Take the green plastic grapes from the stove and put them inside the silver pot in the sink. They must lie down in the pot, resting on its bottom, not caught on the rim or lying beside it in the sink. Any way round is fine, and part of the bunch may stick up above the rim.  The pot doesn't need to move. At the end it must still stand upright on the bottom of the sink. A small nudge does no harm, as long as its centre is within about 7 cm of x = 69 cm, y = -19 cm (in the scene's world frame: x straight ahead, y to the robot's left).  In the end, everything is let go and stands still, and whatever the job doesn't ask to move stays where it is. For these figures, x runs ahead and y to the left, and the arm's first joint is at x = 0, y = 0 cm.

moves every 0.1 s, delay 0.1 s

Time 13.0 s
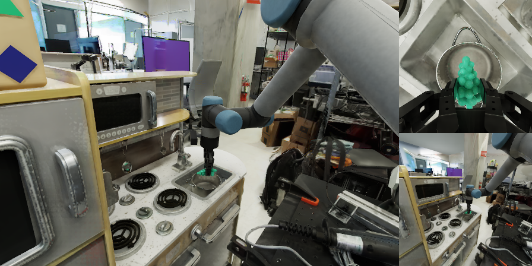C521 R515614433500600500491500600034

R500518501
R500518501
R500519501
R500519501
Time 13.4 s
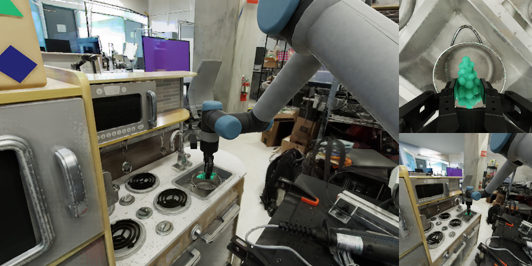C521 R515618433500600500491500600034

R500518501
R500517501
R500514501
R501513501
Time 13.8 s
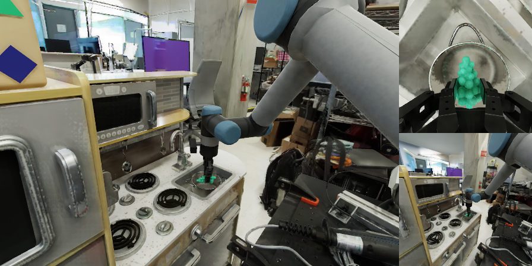C521 R515622433500600500491500600034

R501512501
R501511501
R500510501
R500510501
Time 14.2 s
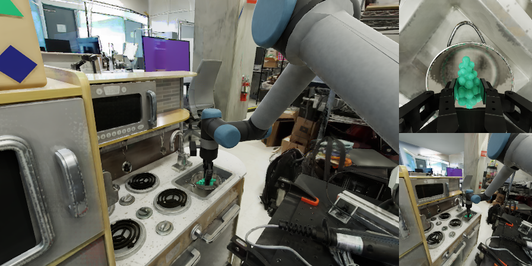C521 R515625433500600500491500600034

R500509501
R501508501
R501507501
R501506501
